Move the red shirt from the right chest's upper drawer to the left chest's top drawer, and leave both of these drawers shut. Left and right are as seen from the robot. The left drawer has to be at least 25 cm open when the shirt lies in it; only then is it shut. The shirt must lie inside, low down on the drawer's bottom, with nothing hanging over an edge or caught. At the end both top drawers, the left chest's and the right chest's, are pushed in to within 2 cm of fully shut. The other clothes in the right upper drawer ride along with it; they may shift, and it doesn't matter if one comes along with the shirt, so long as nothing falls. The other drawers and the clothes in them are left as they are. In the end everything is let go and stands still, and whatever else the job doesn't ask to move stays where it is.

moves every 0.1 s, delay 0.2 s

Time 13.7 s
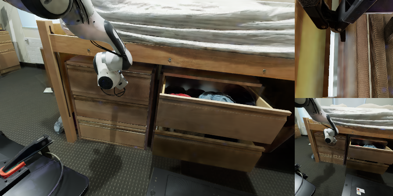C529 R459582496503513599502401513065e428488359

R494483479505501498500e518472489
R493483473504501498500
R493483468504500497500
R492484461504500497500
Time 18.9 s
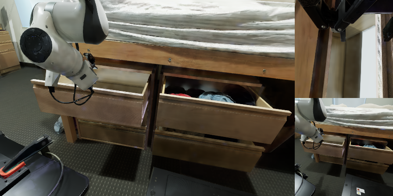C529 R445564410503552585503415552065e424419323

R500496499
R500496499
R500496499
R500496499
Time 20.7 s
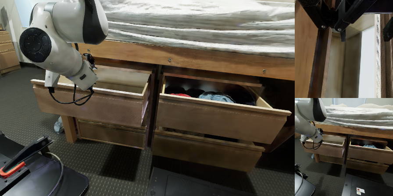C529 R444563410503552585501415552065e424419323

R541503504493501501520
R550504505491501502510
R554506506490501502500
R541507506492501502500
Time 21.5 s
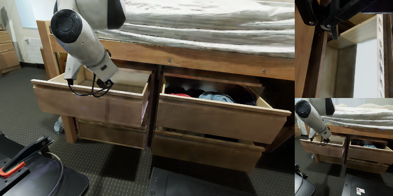C529 R463562410505562578502422562088e425420323

R544518506492502503500
R546518506491502503500
R551518506490502503500
R543517506492502502500
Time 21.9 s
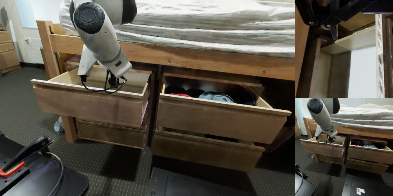C529 R474562411505568573505427568088e428422324

R544517506492502502500e517523515
R546518506491502503500e517524516
R551519506490503503500
R542518507492503502500
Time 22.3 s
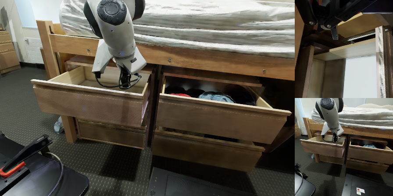C529 R486563412505574567506433574088e432426326

R542519508491503501500
R544520507490502502500
R549520507489502502500
R540518507491502501500
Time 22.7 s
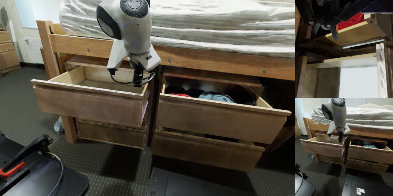C529 R498564412505579561509439579088e434430328

R540519507492502502500
R542520507491502503500
R548520507490501503500
R539520506492501503500
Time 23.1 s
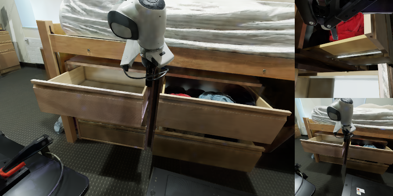C529 R510565413507584554511446584088e436434332

R541521506491501503500
R542523506490501503500
R548522506489501503500
R539522505491500502500
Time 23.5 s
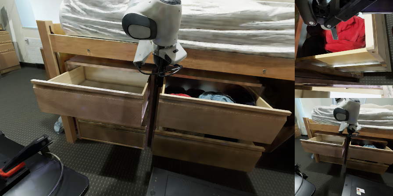C529 R521565414507588547513452587088e437440336

R541527505490500502500
R542532504488501503500
R542533503487501503500
R536544503490501502500
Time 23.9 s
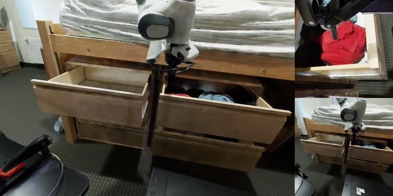C529 R533566415507591541515459590088e440448340

R529556503492500502500
R519555502494499502500
R513560500495499502500
R509561497496499502500
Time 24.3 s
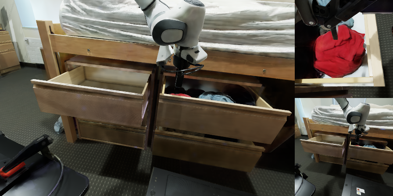C529 R542572416506594534517465592088e444460343

R507553496497499502500
R506549494
R505545494
R504536489
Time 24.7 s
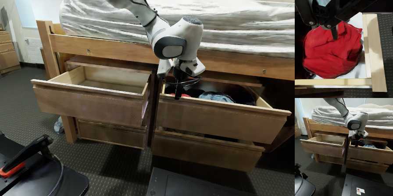C529 R543585416506595532516468593088e446471344

R502529485
R501522482
R499517480
R496515472
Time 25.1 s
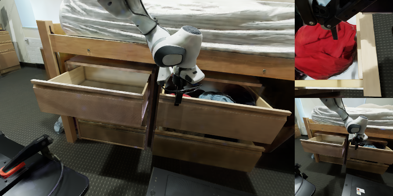C529 R544592414506595530516469594088e447476344

R491513464
R487510455
R484506449
R482504452501498503500
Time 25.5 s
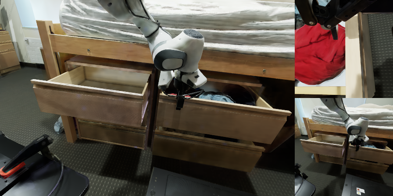C529 R545594408507595530517469593088e448474343

R480504444499498503500
R480505440499498503500
R481505449499499503500e507469479
R482505457e507474480
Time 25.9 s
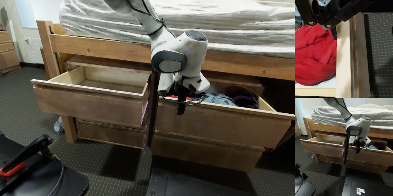C529 R544593397507595531517468593088e449467340

R482505465500498502500
R483504470500497502500
R483504472500497502500
R487496485501498502500
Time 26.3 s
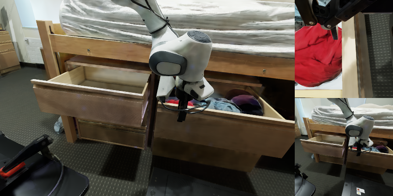C529 R542593385507595531518469593088e450460336

R490489496
R493474505
R494464509501498502500
R494453507500498503500
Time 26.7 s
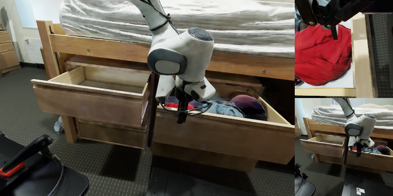C529 R541590381507595531518468593088e450456334

R493447504498498504500
R491463497497499504500
R489482492497499504500
R487501489497499504500
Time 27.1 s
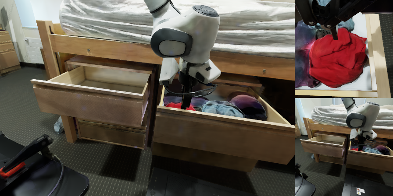C529 R543575387508594534516465592088e447449333

R487512487496499504500
R489515488496499504500
R491512490496499504500
R494509493497499503500
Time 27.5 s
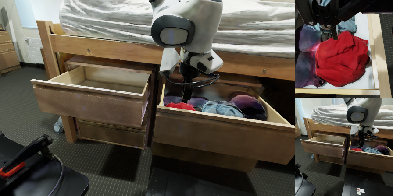C529 R542570386508594534516465592088e445445332

R498506497
R500504499
R501503501
R502502501
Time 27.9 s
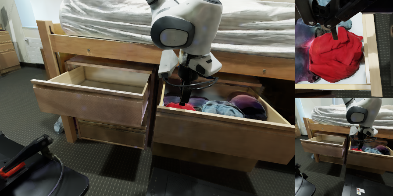C529 R540572384505595531516468594088e445445332

R502502501
R502501502
R503500502
R503500502
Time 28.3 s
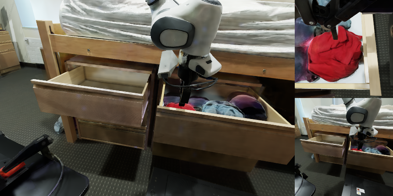C529 R540573384504595531516469594088e445445332

R503500502
R502500501
hold
hold
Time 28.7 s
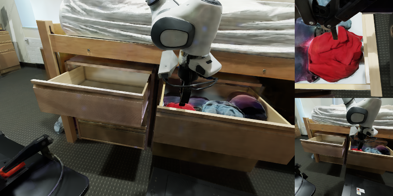C529 R540573384505595531516469594088e445445332

hold
R505501508501508501460
R511501516502516501460
R515502524503522501460
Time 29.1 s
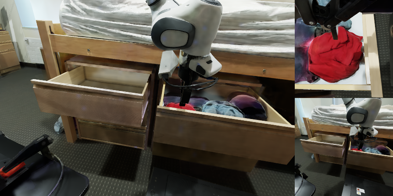C529 R541573384505595531517469594086e445446333

R518504528504525500471
R520505530504526500481
R522506529504527499491
R523507528504527499500
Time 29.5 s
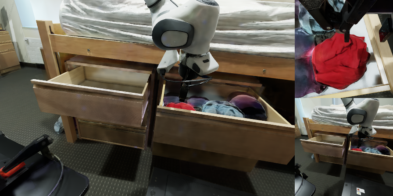C529 R543573390508595531536468588049e445449336

R524507527504528499500
R523509525504528499500
R523511524504528499500
R522516523504526499500
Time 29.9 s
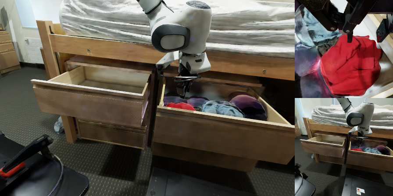C529 R548574398515594530558467574045e444455341

R522521523504525499500
R520532520503517498500
R519541517503511498500
R517540512502506497500
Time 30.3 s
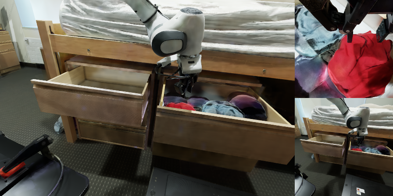C529 R551578405521594528575467557045e443464345

R516543508502504497500
R515544507503503497500
R515539505503502498500
R515537504504502498500
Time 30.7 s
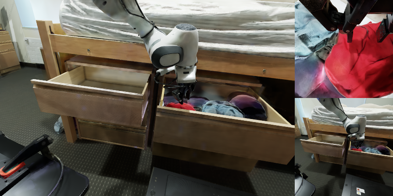C529 R552590409522594526578467554045e444476347

R515532504504502498500
R514528504504502498500
R513520504504502498500
R512516503504502498500
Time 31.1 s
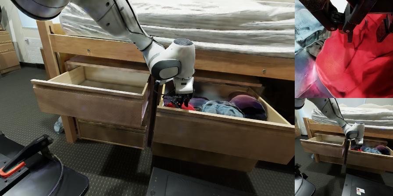C529 R553602410523594525578467554045e446488346

R512513501504502498500
R512511500504502498500
R512507499504502498500
R512506498503502498500
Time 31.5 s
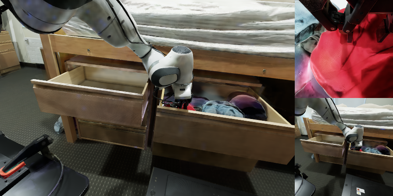C529 R553608411523594526577466554045e446495345

R511508497503502499500
R510510497503502499500
R509513496502502499500
R507513495502502499500
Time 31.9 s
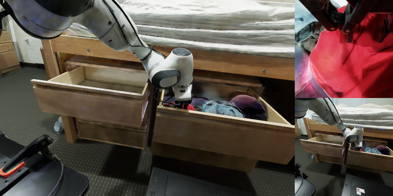C529 R554609412524593527577465553045e447498344

R506512494e507512489
R505511493e507509490
R505511493
R504511492503502501500
